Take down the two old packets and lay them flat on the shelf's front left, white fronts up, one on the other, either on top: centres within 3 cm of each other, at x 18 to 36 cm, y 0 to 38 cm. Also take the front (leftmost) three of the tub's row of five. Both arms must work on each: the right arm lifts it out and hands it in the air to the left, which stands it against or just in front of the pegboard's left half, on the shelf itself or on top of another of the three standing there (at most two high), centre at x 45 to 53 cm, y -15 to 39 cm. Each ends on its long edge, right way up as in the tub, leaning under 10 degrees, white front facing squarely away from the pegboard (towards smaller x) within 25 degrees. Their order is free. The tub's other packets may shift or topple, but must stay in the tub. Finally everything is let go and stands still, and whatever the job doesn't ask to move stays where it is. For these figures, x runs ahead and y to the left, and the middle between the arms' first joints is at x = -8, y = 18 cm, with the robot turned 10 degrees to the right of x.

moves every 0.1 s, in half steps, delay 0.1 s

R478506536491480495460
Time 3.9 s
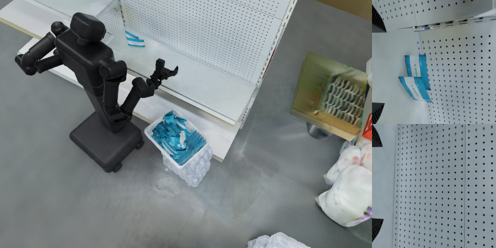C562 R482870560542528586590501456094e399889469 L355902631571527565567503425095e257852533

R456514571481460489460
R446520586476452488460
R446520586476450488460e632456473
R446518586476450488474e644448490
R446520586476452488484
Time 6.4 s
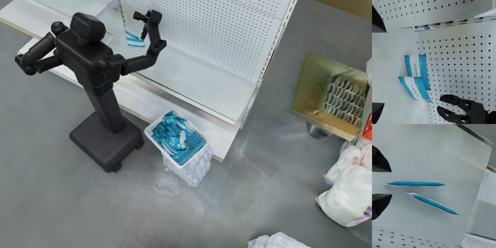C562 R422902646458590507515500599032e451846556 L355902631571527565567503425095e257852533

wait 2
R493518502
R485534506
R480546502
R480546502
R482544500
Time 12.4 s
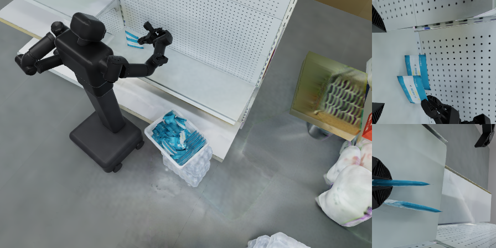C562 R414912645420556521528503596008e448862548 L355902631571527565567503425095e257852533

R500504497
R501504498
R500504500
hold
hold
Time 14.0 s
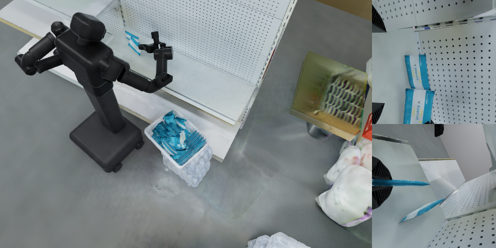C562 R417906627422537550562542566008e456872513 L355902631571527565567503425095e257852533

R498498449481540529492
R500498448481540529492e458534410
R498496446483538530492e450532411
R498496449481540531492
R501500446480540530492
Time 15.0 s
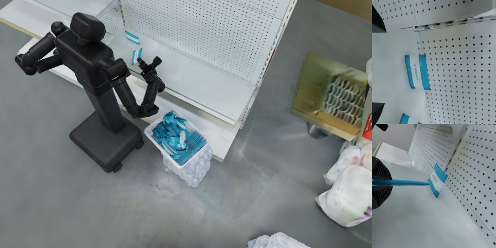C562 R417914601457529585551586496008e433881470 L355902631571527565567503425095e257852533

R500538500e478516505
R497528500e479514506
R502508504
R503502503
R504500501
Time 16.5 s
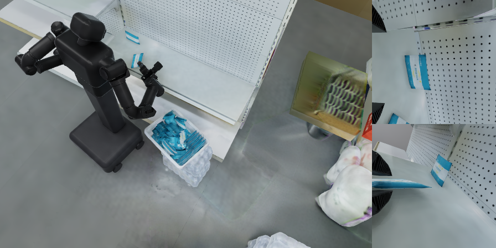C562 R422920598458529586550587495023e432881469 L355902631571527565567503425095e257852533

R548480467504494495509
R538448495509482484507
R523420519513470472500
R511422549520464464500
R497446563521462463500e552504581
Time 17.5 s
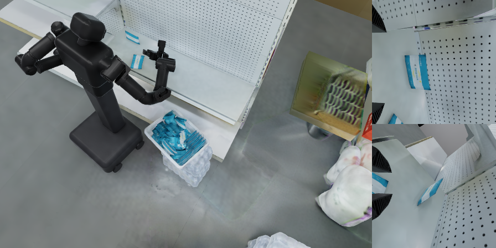C562 R429902616435537566574549546031e454874495 L355902631571527565567503425095e257852533

R486480579520462464500
R480486580517460464500
R477488583517460464500
R466502584517464467500
R456514583514468470500
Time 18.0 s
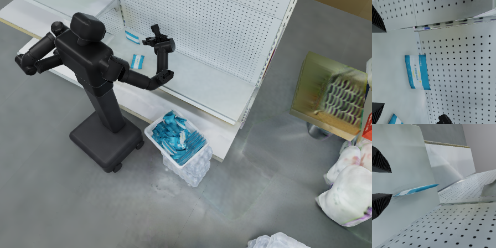C562 R426899638430551550564513576031e458868521 L355902631571527565567503425095e257852533

R443530565507478482500
R441536552503488490500
R464528524501494496500
R485508506e487510510
Re494508500
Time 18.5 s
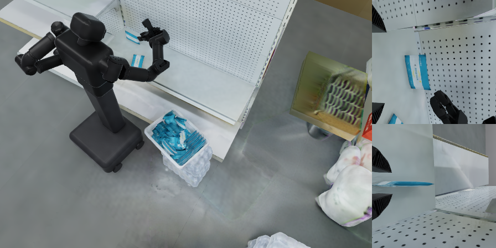C562 R417905651431557544554500584031e452866538 L355902631571527565567503425095e257852533

R491498498
R493498496
R493498496
R496500499
hold
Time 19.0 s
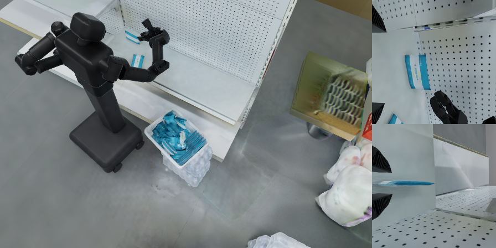C562 R416905651430557544554501584031e451867539 L355902631571527565567503425095e257852533

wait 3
R487510510
R475522518
R468530520
R469532518501498498500
R469528518
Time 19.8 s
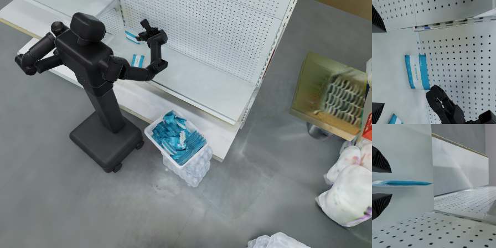C562 R411908654430556544553501585031e448868541 L355902631571527565567503425095e257852533

R469528518
R484518510498500499468
R496510502498500499468
R503504500500502500478
R503502500500500500492e508492499
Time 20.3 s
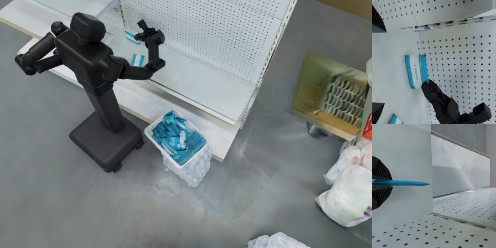C562 R406912657430556543553500585009e445869545 L355902631571527565567503425095e257852533

R503502500500500500492e507490501
R503504500500500497492
hold
hold
hold
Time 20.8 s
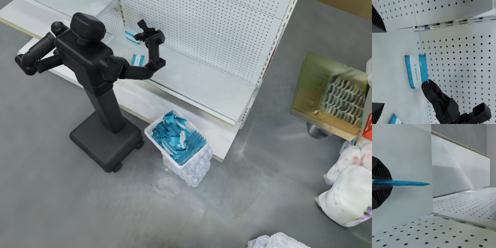C562 R406912657430556544553500585008e446868544 L355902631571527565567503425095e257852533

hold
R509476489497504503492
R518448479496506505492
R516446456493518520492
R506460437487532534492
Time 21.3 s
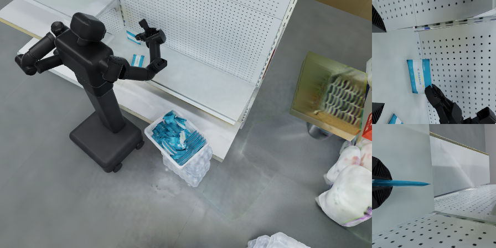C562 R410906652430554547559507580008e449870537 L355902631571527565567503425095e257852533

R503486422483536538492
R498486425486536538492
R502492426485536537492
R502492426486536538492
R503492424486538538492
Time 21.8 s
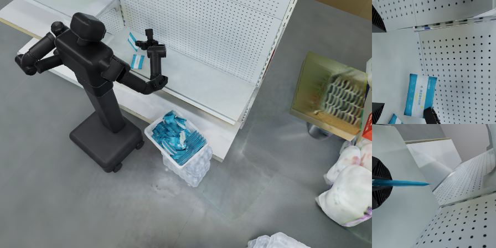C562 R411905633434539564575542552008e447880512 L355902631571527565567503425095e257852533

R505496423483538538492
R508494426483538538492
R509494427483538538492
R508496426486538538492e398536420
R509498424485538537492e386528425
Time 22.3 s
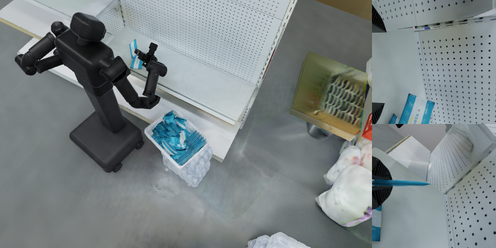C562 R413906613447531579567572517008e430889489 L355902631571527565567503425095e257852533

R509506427485538537492
R513516432486538535492
R506538458492522522492
R504552483498508509492
R500542497
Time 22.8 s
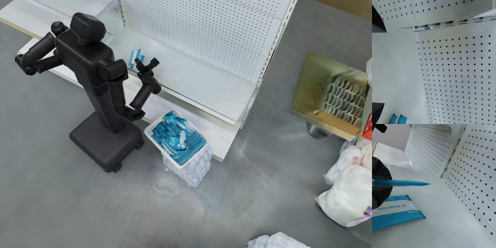C562 R415913600460529587550586495008e410892475 L355902631571527565567503425095e257852533

R496530499
R499510502e509494492
Re509496492
hold
hold
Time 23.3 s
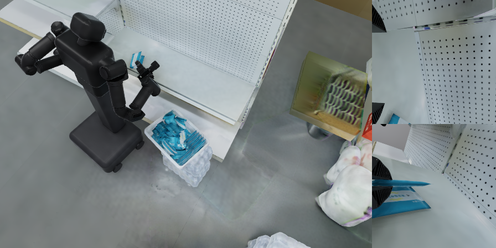C562 R414917600460528587549587495008e410891473 L355902631571527565567503425095e257852533

hold
R500498500500500500516
R500498500500500500516
R520498485500500500513
R540496471500500500506
R553498461
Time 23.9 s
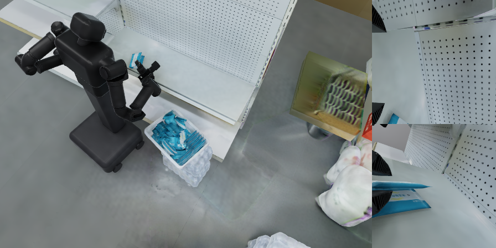C562 R416917598459528587549587495022e411890472 L355902631571527565567503425095e257852533

R552496460
R557488441492504494500
R564478423486506488500
R573468407484508484500
R578464398481508482500
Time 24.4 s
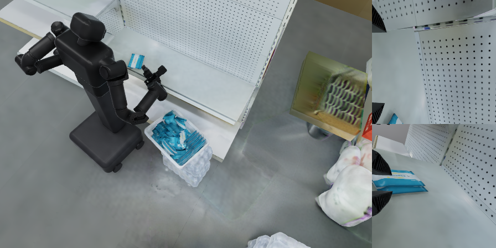C562 R432913581464537586554583486023e417881461 L355902631571527565567503425095e257852533

R577462395480508480500
R577462395481506479500
R577464395481506482500
R577462395481508482500
R577466392480508480500e506414443
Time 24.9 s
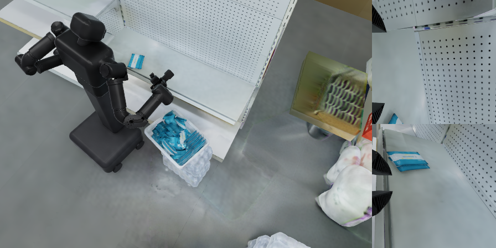C562 R452904553477557579565570469023e420866447 L355902631571527565567503425095e257852533

R576470391480508480500e504408446
R573480389477508481500
R572488386477508481500
R572496386478510479500
R568504385478510479500e470432467
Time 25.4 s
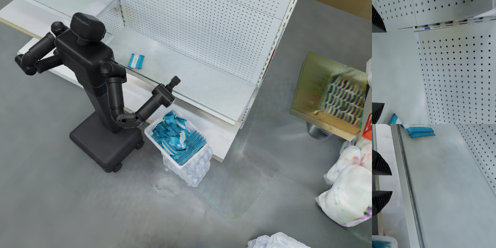C562 R471900524494574567572550452023e418850437 L355902631571527565567503425095e257852533

R558516387477508481500e466422466
R552532382471508481500
R548544386474510481500
R546552390477510481500
R535566393477508484500
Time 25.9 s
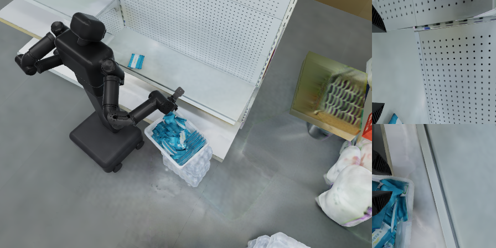C562 R487908494515586549575522437023e409839432 L355902631571527565567503425095e257852533

R529574397477508484500
R527580400477508484500
R528582398477510484500
R526590407479510485500
R524598416482508485500
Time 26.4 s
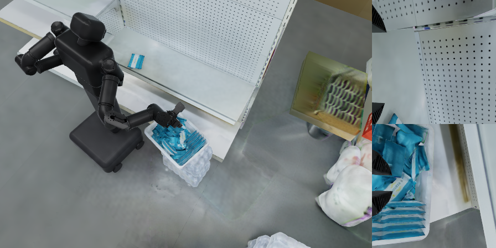C562 R497928467534590527571495430023e403840432 L355902631571527565567503425095e257852533

R515600442488506490500
R506600458491504495500
R507594480
R502590491498502499500e512556520
R501552498e503538515
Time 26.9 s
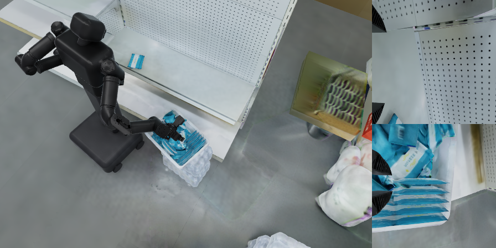C562 R500952456540589519569484429023e404849434 L355902631571527565567503425095e257852533

R499516504
R505498504
R503498503
R503498503
R503498503
R503498503
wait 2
R507518504
R516540506498498499500
R509550505
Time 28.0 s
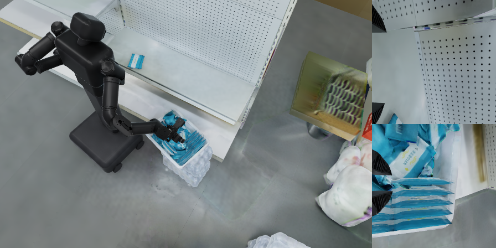C562 R502958458541589519568484429023e406854437 L355902631571527565567503425095e257852533

R500548503
R502542504
R504538508
R511524517
R513512524
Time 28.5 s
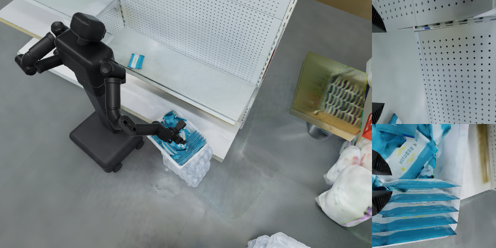C562 R503967460541589519569484429023e411860440 L355902631571527565567503425095e257852533

R518504528
R517504527
R509504518500500500476
R499504504500500500476
R493504499500500503485
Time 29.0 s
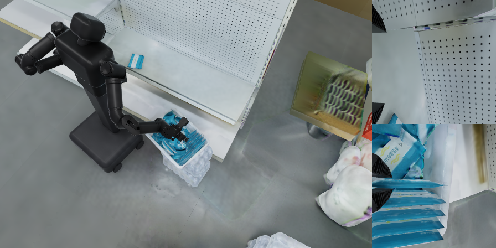C562 R507967465542589519568483429009e414862442 L355902631571527565567503425095e257852533

R493504499500500503491
R494504498502500501492
R493504499502500501492
R496504499
R496504499
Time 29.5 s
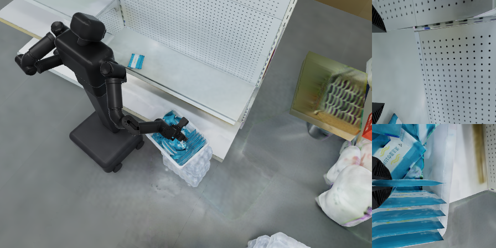C562 R507967465542589520569483429009e414861441 L355902631571527565567503425095e257852534

R496504499
R496502499
R496502499
R496502499
R494470500 L533500483503514497460
R493436502 L565500466505528494460
R502402510 L580498460505534491460e463538584
R510384513 L580498460505534491460e467542592
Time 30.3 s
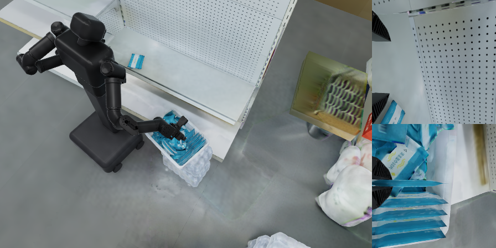C562 R504958465539590519568486429009e411856438 L365901625581522554554503416059e256857540

R507378514500494494492 L580500457508536491475
R503380518500492494492 L580498460508534491485
R490382536497480495492 L579498462506534492494
R481382554495468493492 L579498462506534492500
R469390568495458493492e479438482 L579500462506534492500
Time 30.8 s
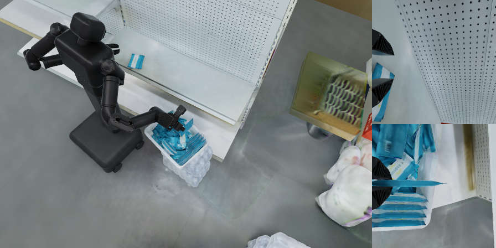C562 R500930472537590524577485439009e406842433 L385901615596514526526505403035e255870558

R461396574495452493492e480440486 L580500460506534492500
R459398583495450493492 L579498462508534491500
R459398583495450493492 L579498462508534491500
R458404587495448493492 L579498462508534491500
R457410589494448492492 L579498462506534492500
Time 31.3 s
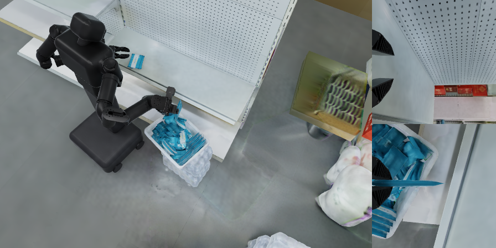C562 R488908490526590533595482474009e403828430 L403901605600506499498509400035e265883572

R458424600495446493492 L579498462506534492500
R458436609495444493492 L581496463506534490500
R459450614495444493492 L581496463506534490500
R458460619495444493492 L581496463506532492500
R460470623495444493492 L549496479504518495500
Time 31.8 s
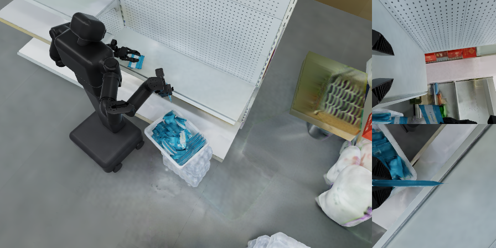C562 R474892519509592538594480526009e417820433 L425902593594500465466516408035e283894586

R460478626497446495492 L517496496
R460488628497446495492
R462494630497444495492
R463502628495446496492
R467508629498448496492
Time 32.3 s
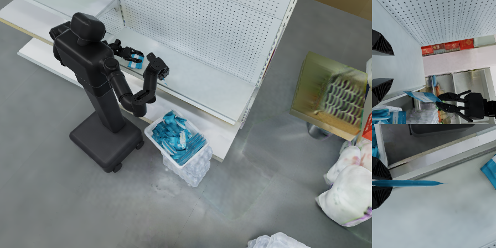C562 R463891550493594533571481568009e447821449 L427901593593499463464517408035e289896588

R467512629498450496492
R466516628497450497492
R471514609498458499492
R479510587500468497492
R491504548501484498492
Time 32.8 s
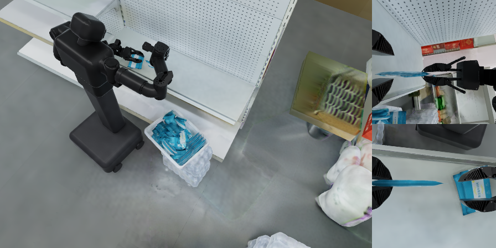C562 R455896578482595525539483591009e469825475 L427901593593499463464517408035e289896588

R497498519
R502496507
R498494506
R498494506
R498496506
R500496506
R499496504
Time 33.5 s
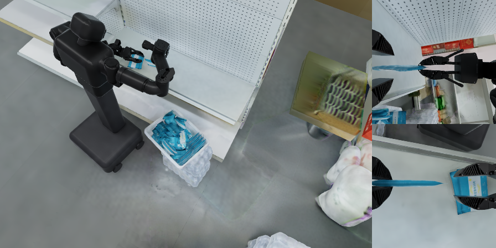C562 R455896580482595525537483591009e471826480 L427901593593499463464517408035e290896588

hold
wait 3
L517502489
L534502479
L542502478500500500494
L542502481500500500494
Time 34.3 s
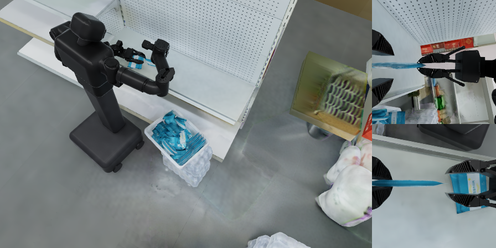C562 R455895580482595526537482591009e471826480 L432901589593499463464518409034e293897588

L543502483500500500495
L541500485e530504520
L524500494500500500471e514498527
L505504497502500501471
L499506502502500501480
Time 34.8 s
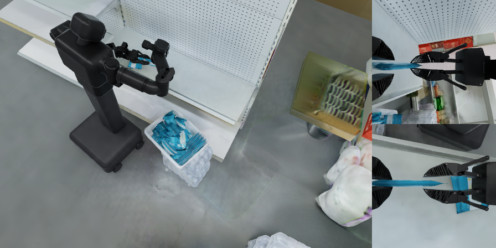C562 R455895580482595526537482591009e471826480 L440901586593499463464517408010e300898590

L498504499500500500492
L497504500500500500492
L498504499500500503492
hold
hold
